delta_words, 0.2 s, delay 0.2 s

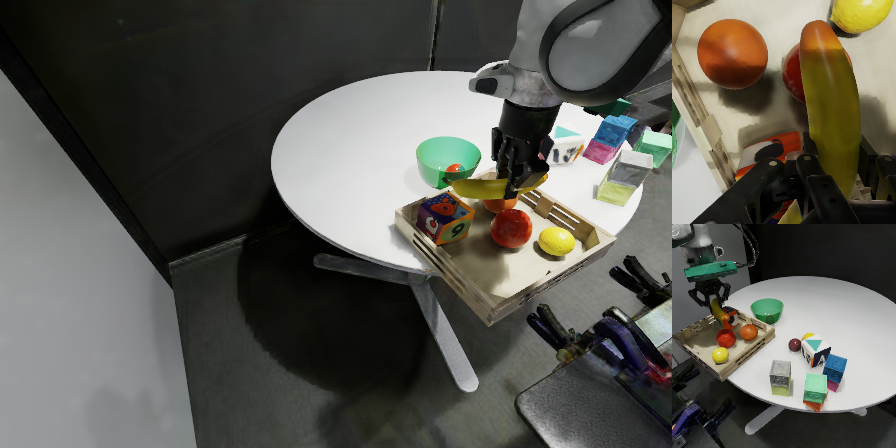R 274 404 466, 4 100 -3, 11 -3 -99, 32. Camera 554, -6 71 70, 100 8 0

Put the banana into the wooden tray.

R left 12 down 13 near 77 tipaway 1 ccw 1 tipleft 2 close 32
